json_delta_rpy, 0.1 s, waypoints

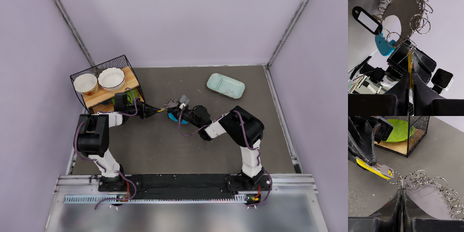R 353 64 108, 54 84 -1, 84 -54 2, 2. L 340 125 127, 33 -89 -32, 60 -6 80, 4. Camera -165 16 960, 49 3 -87, 0 -100 -3

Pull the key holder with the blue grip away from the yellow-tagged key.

{"right": {"position": {"x": -0.9, "y": 4.3, "z": 27.4}, "rotation": {"roll": 4.1, "pitch": -4.6, "yaw": 0.3}, "grip": 0.00}, "left": {"position": {"x": 2.9, "y": 3.3, "z": 7.1}, "rotation": {"roll": -0.6, "pitch": -3.5, "yaw": -0.2}, "grip": 0.00}}
